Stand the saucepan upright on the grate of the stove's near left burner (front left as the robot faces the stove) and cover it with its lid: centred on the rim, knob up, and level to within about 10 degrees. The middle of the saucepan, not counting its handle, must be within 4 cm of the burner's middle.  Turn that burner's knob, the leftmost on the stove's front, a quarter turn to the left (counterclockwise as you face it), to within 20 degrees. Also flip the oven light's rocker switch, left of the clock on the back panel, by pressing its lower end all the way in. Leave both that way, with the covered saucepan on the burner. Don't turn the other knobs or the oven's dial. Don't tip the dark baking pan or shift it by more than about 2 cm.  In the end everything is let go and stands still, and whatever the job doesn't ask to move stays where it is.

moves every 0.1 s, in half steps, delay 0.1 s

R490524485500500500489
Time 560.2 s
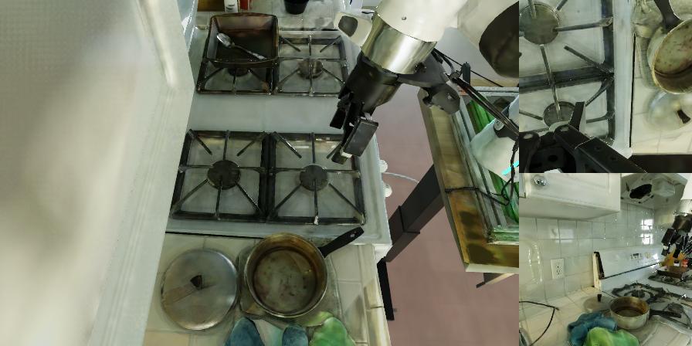C558 R532619337474595484489481403089e656519376

R480548472502498499489
R473566459502498499492
R465578452504498498489
R459582448504498500489
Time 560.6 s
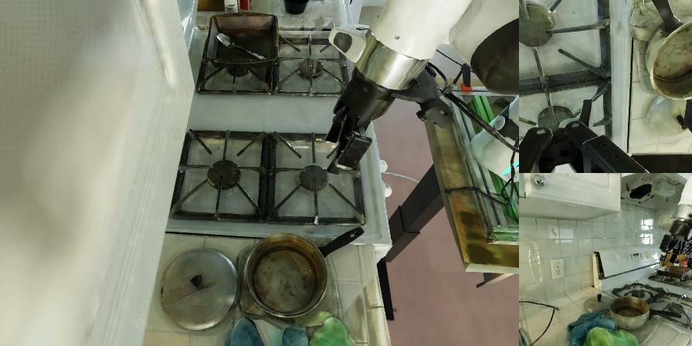C558 R530627333474595484490481402075e650520375

R455576447504498500492
R452574446502498499489
R450572447502498499489
R449566449502498499492
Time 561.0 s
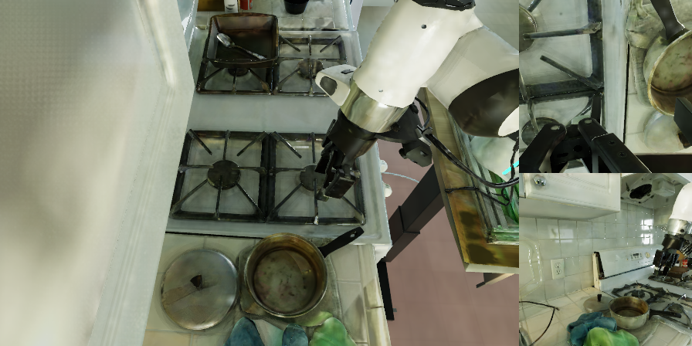C558 R526639326475596486492484402055e638522373

R458548461
R462540464500498500489
R466532469501500502489
R469528472501500502492
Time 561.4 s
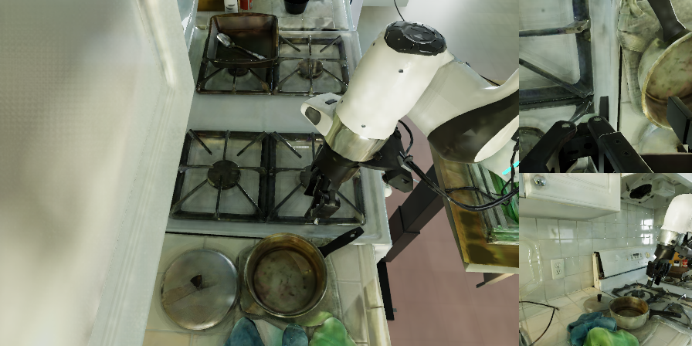C558 R522647321476596486493484401044e629525372

R472526475
R474522478
R474518485
R475514486
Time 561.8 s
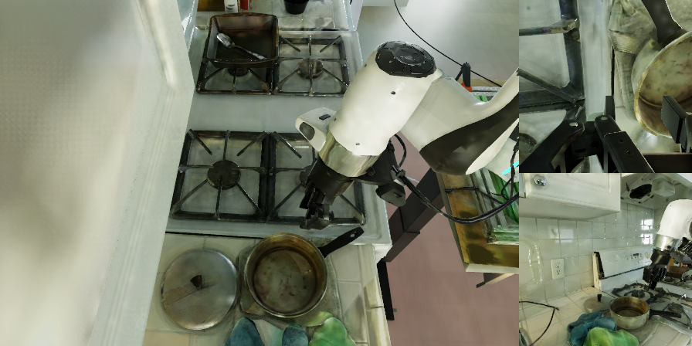C558 R521651318476596486493484401044e624527371

R476514488503500501500
R477514490
R478512489
R480508493
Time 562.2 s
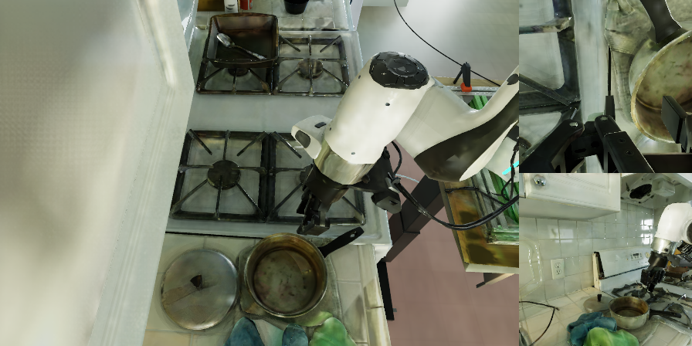C558 R520653316476596487494485401044e622529370

R481502495
R484498498
R485498500
R487498499
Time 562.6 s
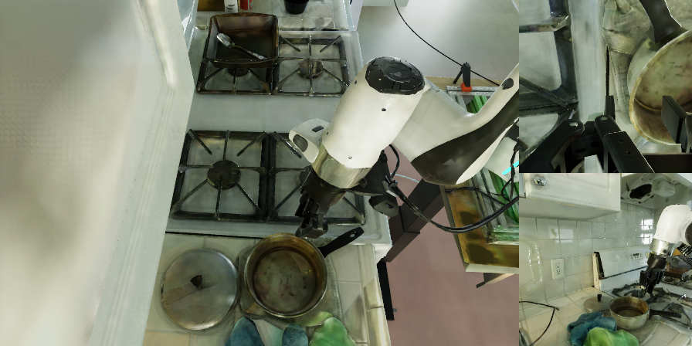C558 R519654316476596487494485401044e620529370

R487498499
R488498498
R491500499
R496500500
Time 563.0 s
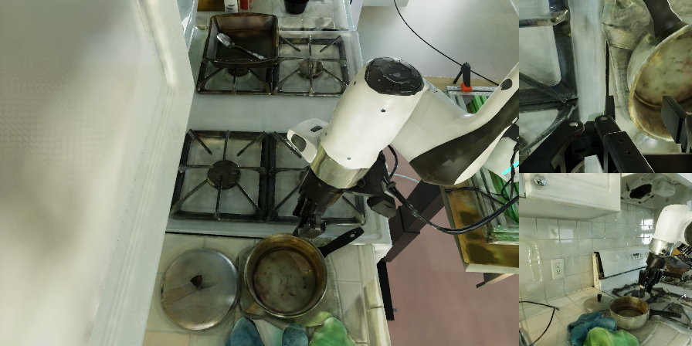C558 R517654316475596487493485401044e620530370

hold
hold
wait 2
R492526497
R480554493
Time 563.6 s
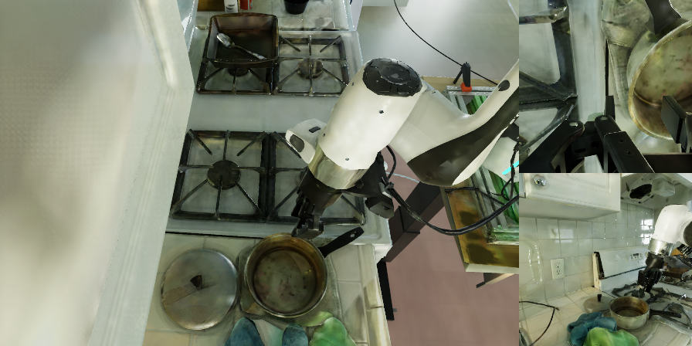C558 R517654316475596487493485401044e618531369

R481552490
R478558489
R478556489
R480548489
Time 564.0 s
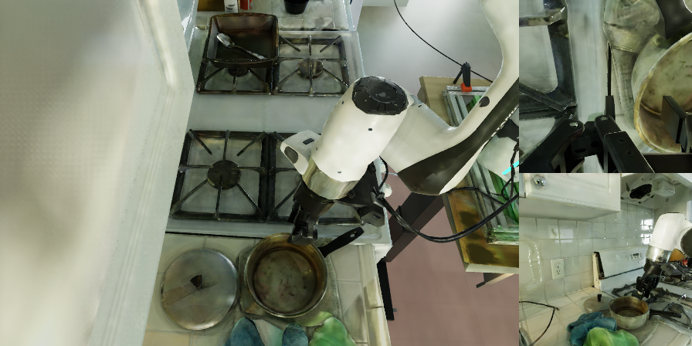C558 R515662315476596488493486401044e614534368

R483542490
R485528491
R489518494
R491508495
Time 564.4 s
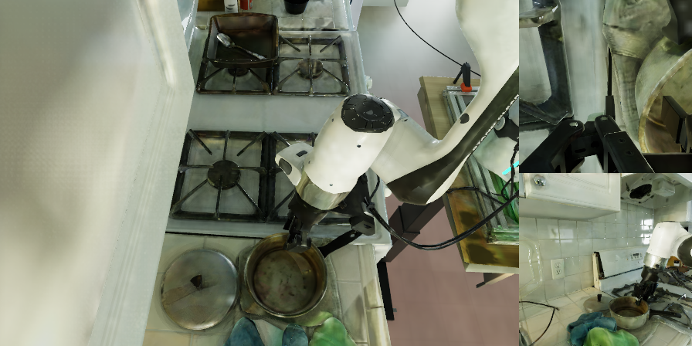C558 R513668314476596488493486401044e609537367

R492504497
R495500498499500503460
R497500497499500503460
R497500499501500502460
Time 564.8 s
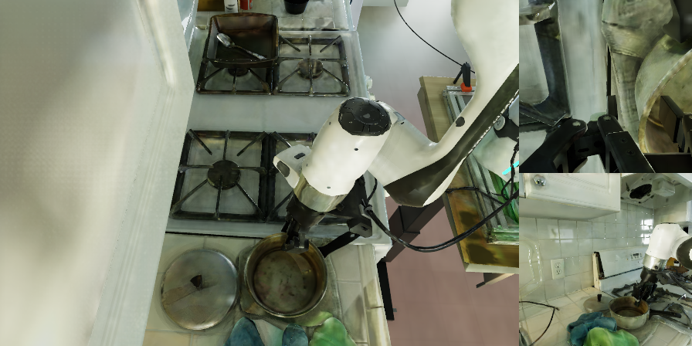C558 R513669314476596488493486401030e609538366

R499500498500500500469
R499500498500500500479
R498500501498500501490
R499498498498500501495
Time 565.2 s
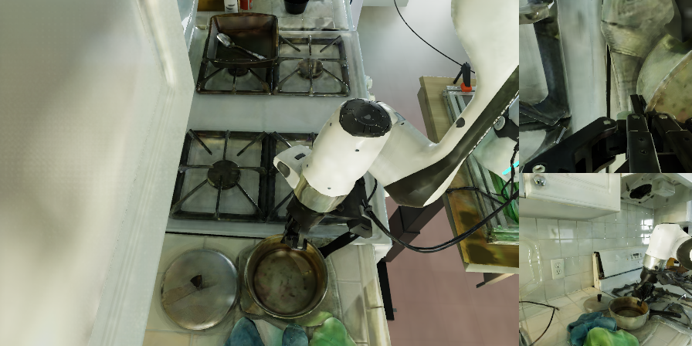C558 R513669314475596488493486401005e609538366

R499498498498500501495
R500498500500500500495
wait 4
R500454500
R500408500
R500410500
R507424501
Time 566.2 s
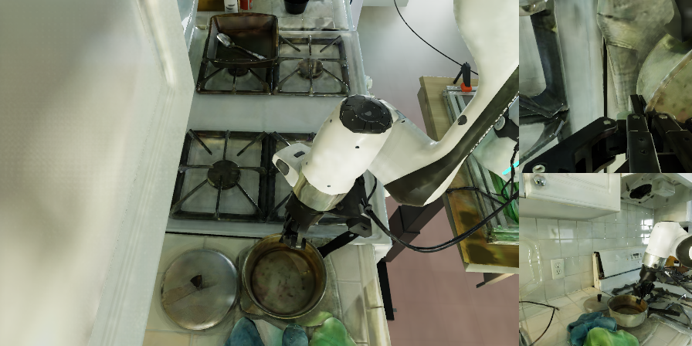C558 R511663313474596487493485401004e610536367

R513452505
R516476507
R516488507
R516490507
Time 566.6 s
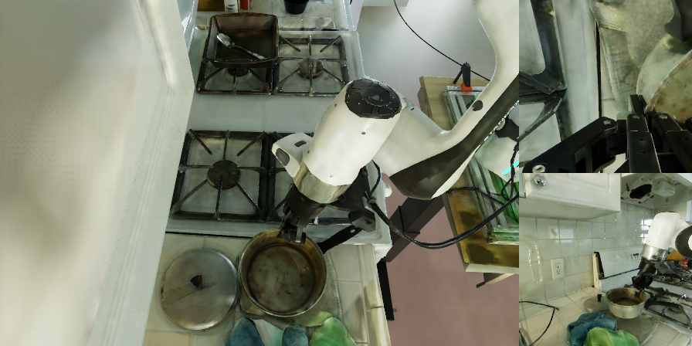C558 R511659313474596488493485401004e613534367

R513488505
R510488504
R508490503
R507494501
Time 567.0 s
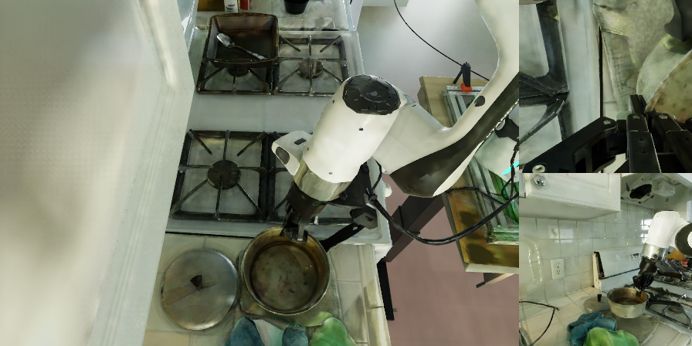C558 R512658313475596488493486401004e614534368

R505498502
hold
hold
hold
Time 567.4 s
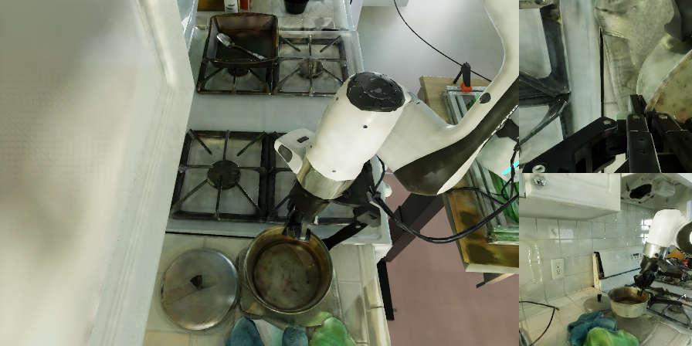C558 R513657314476596488493486401004e615533368

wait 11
R502500527498494501495
R508500557498486501495
R514500583499482503495
R522498597501480502495
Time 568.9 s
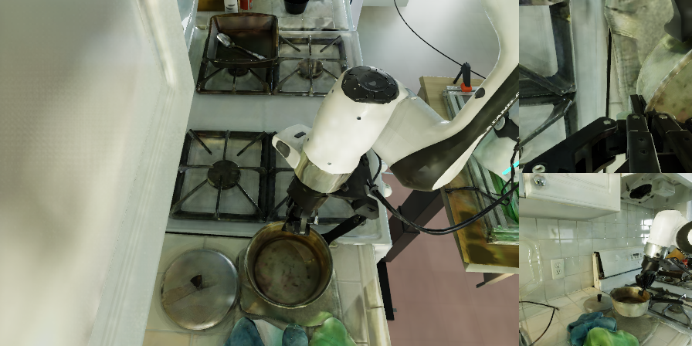C558 R512658319477596486498485401004e615532371

R530496600501480502495
R534494594501478502495
R535492592499478503495
R535492592500478504495
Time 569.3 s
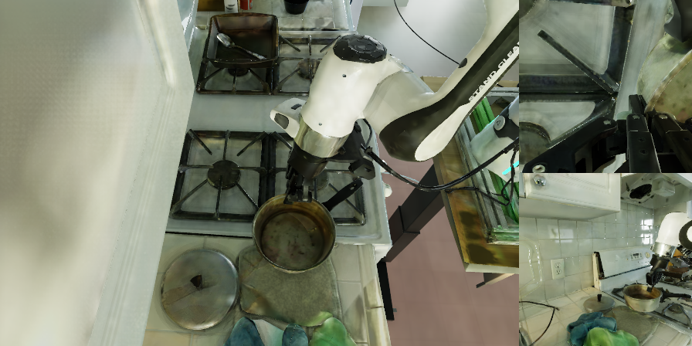C558 R515658335479596483509485402004e618530377

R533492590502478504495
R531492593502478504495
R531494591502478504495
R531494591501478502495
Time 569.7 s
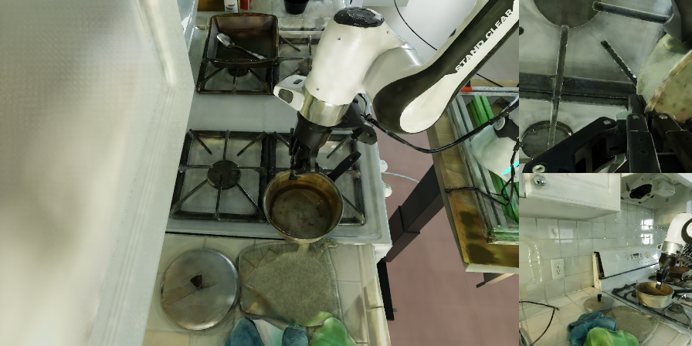C558 R518657349479596480520484403004e623527381

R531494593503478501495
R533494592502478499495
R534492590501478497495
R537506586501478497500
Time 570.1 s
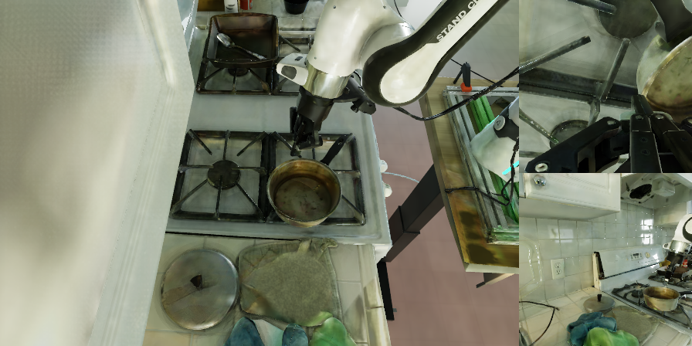C558 R520656364479595478530485406000e626526384

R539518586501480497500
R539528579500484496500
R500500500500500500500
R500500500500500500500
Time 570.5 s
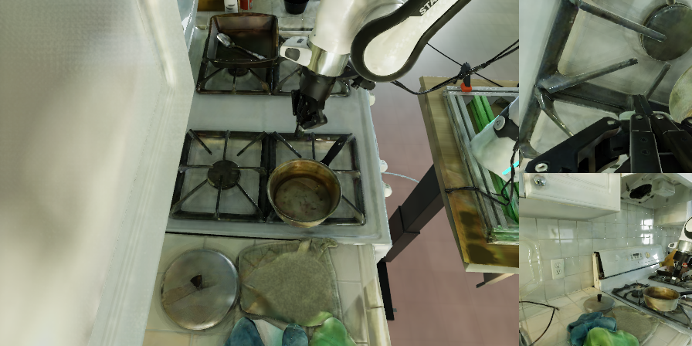C558 R523657376480595478537486408000e628525386

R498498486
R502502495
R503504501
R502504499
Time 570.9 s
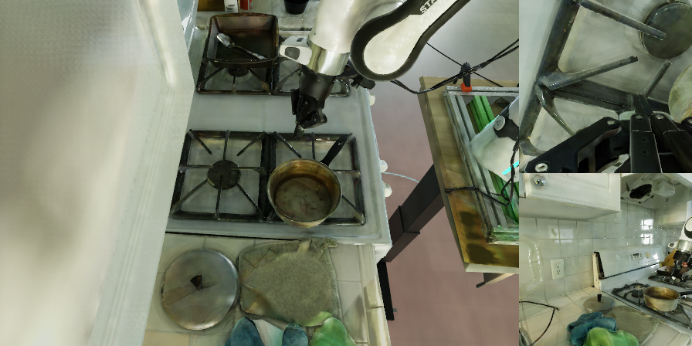C558 R522657374480595477537486408000e628525386

R502504499
R508488484500516496531
R513472469501530491531
R519466456502538488532
R524466453504538488522
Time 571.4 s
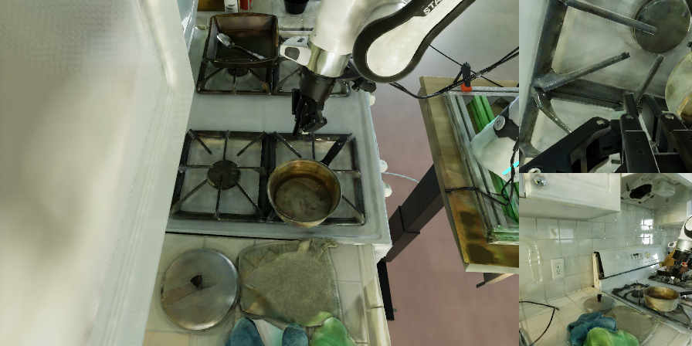C558 R522654370480595478526484405022e629525384

R530474462505534487512
R527486482505522491500
R526494489505518491509
R523498493505516491509
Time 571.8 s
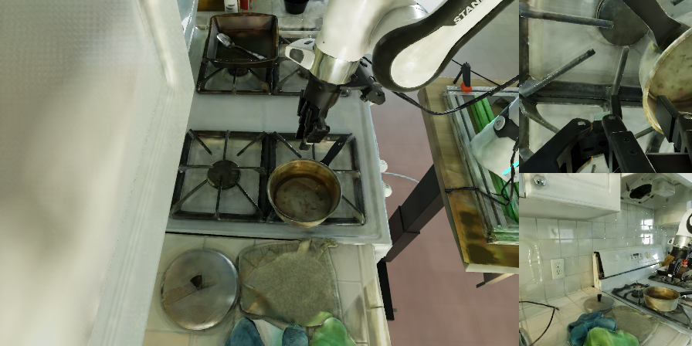C558 R524651363480596481512483402037e632523381

R522500491505516491507
R520498490503514492500
R520498490504514494500
R520496490504512494500
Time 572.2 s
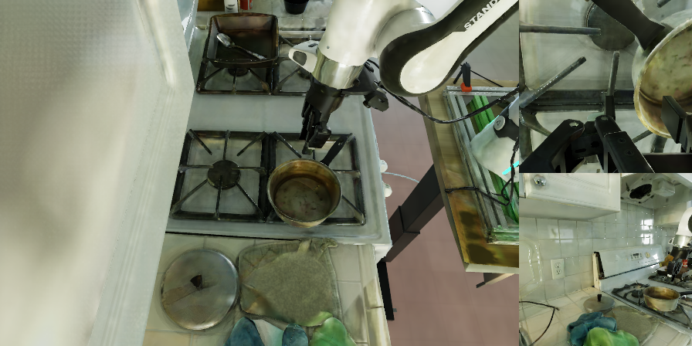C558 R525651361481597483504483402044e633523380

R520496490506512493500
R519498494506510493500
R517498500504506494500
R515500505505502496500
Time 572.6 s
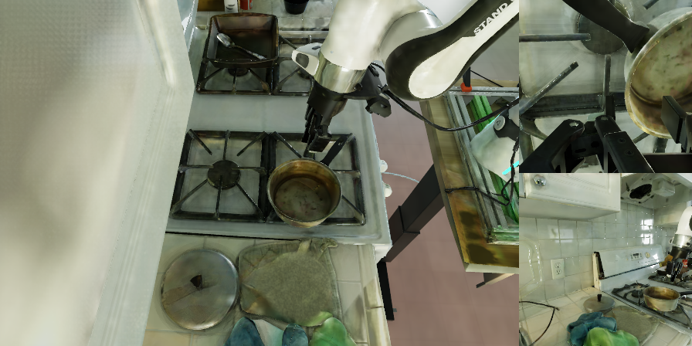C558 R526650359481597484499484401044e634523380

R514500507
R514502507
R513502505
R511500506
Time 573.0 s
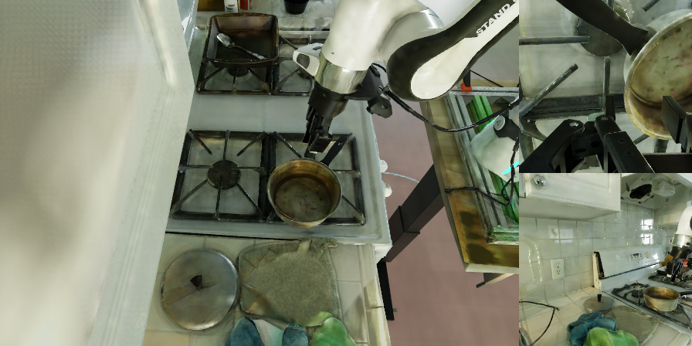C558 R526650359482597485498485401044e635523379

R506498504
R503498503
hold
hold
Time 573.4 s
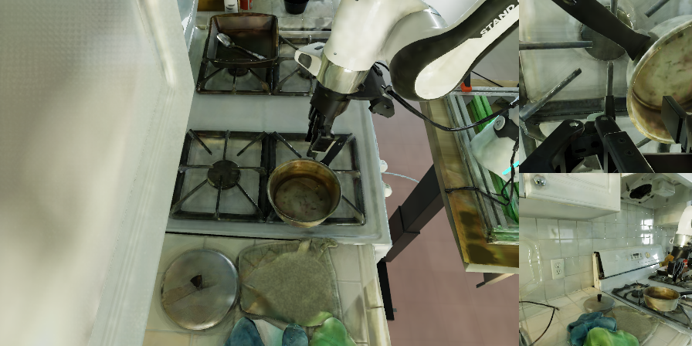C558 R527650360483598486498486401044e635522379

hold
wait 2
R491530495498504501500
R482558492498508501500
R479560491498506501500
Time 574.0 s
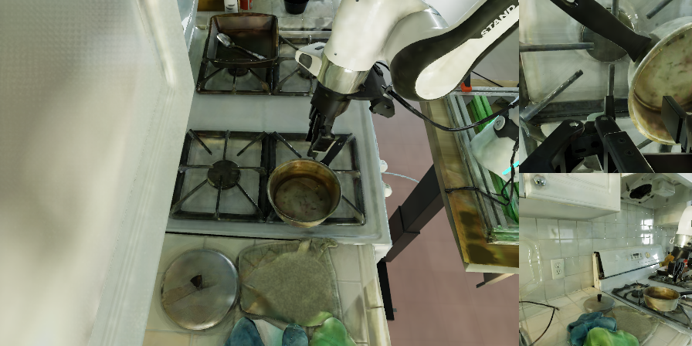C558 R528652360483598487497486401044e634523380

R476568488
R473570487
R471560486
R471552486
